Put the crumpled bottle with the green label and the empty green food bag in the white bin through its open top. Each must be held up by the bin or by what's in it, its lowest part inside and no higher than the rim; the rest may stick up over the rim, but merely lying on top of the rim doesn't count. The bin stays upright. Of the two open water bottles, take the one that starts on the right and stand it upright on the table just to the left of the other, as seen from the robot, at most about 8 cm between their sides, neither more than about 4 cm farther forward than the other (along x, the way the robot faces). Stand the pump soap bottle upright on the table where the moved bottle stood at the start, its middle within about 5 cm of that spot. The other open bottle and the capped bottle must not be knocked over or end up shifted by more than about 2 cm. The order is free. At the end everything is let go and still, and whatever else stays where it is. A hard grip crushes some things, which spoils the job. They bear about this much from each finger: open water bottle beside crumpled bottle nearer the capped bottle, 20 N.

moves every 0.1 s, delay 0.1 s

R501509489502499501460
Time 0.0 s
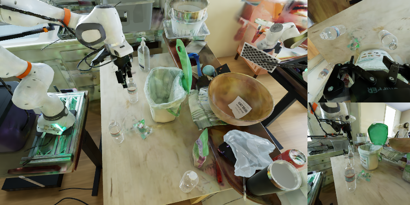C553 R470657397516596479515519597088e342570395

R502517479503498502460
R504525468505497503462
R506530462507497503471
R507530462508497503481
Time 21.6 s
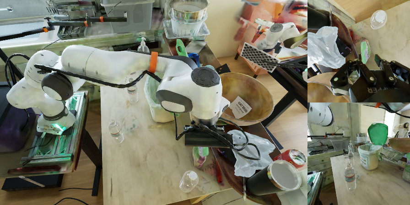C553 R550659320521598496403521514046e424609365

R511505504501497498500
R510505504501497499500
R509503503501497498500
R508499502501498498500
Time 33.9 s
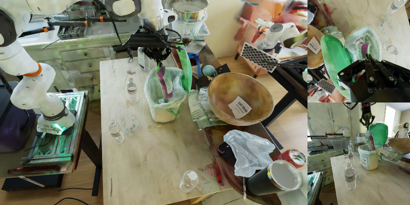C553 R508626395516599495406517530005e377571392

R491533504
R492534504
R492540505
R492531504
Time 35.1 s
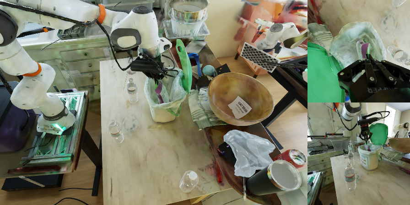C553 R506655396517598495406517530005e376570392

R500511504
R500511504
R500511504
R500510503
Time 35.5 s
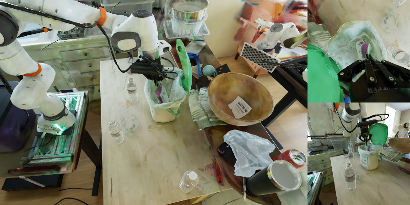C553 R506658397517598495406518530005e376570392

R500507503
R500504503
R500503503
R500503503
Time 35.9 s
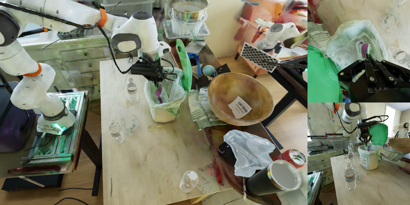C553 R506659397517598495406518530005e377570392

R500503503
R500503501
R500503500
R500502499
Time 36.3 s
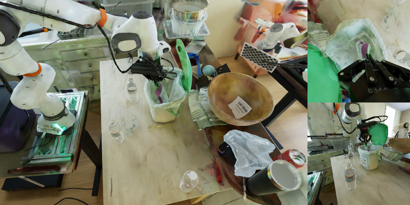C553 R506660398517598494406518531004e377571393

R500502499
R500502499
R500502499
R500502499
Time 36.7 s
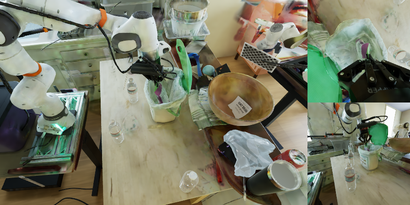C553 R506660398517598494407518531004e377571393

R500502499
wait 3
R500501500500500501540
R500500500500500501540
R499484500500500501539
R498465501500500500530
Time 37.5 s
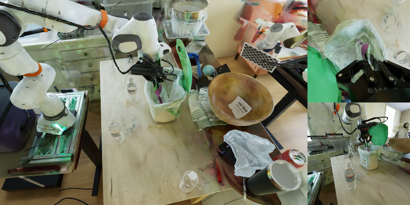C553 R506661397516599494406517531020e377571393

R487448492501500501521
R474439483501500502512
R464453475502499503500
R459472471502498503500
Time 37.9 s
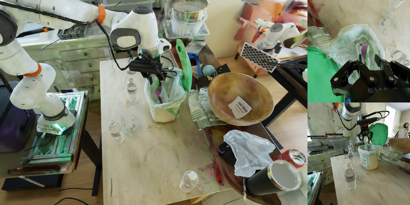C553 R503653394514599494407516533046e375570392

R457490470503497504500
R463498479502497503500
R462502480503497503500
R461502480503497503500
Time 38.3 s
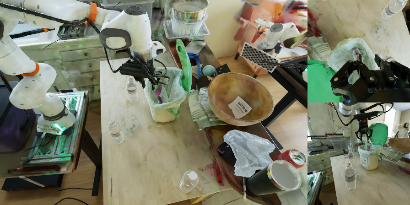C553 R495652384511599494407512533046e368569392

R458503476503497503500
R464499480503497502500
R463498480503497502500
R462499480503497502500
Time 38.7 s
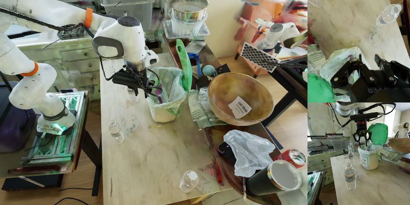C553 R486656376507600495406508534046e364569392

R458501477504497503500
R464498482504497502500
R464498482504497502500
R463498481504497502500
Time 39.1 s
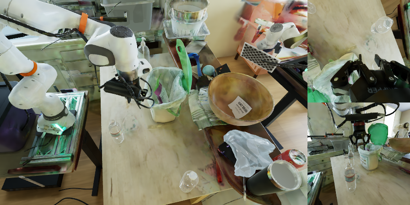C553 R478660368503600496406504534046e359568392

R459500478504497503500
R465498483504497502500
R465497483503497501500
R466496484503497500500
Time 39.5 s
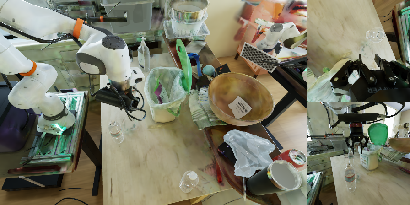C553 R469663361499600498406500534046e356569392

R467496485502497499500
R469495485502497498500
R473494488501497498500
R478493491500496498500
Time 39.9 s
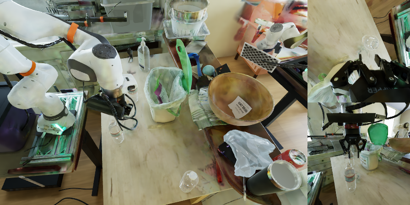C553 R461665355498600500406498535046e352569392

R482492493500496498500
R485492494500496497500
R487491494500496497500
R487491494500497497500
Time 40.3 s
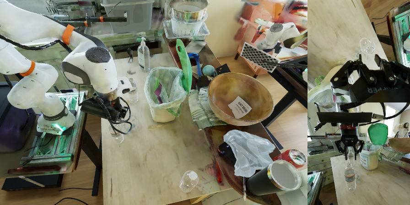C553 R457666353497600500406498534046e349569393

R488491494500497497500
R489491494500497497500
R491491496500496497500
R494491497500496497500
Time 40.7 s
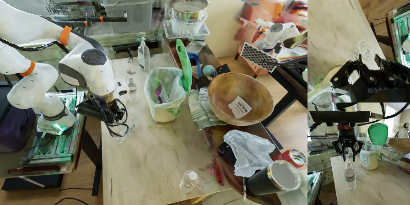C553 R454666351497600500406497534046e347569393

R496490499500496497500
R497490499500497497500
R497490499500497497500
R497490499500497497500
